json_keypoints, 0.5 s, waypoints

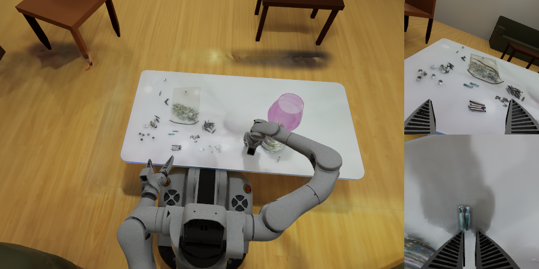R 524 -240 18, 24 -5 -97, 21 98 0, 18. L 350 244 133, 92 -4 -39, 10 -94 33, 119. Camera -126 8 1333, 47 3 -88, 7 -100 1
{"right": {"points": [495.0, -233.8, 134.4, 519.5, -258.3, 18.0, 527.5, -221.2, 18.0]}, "left": {"points": [239.7, 248.7, 179.2, 357.2, 179.0, 155.6, 343.3, 309.3, 109.8]}}

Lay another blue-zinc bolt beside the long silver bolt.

{"right": {"points": [473.6, -227.8, 132.6, 498.0, -253.3, 16.2, 506.4, -214.4, 16.3]}, "left": {"points": [239.7, 248.7, 179.2, 357.2, 179.1, 155.6, 343.3, 309.2, 109.8]}}
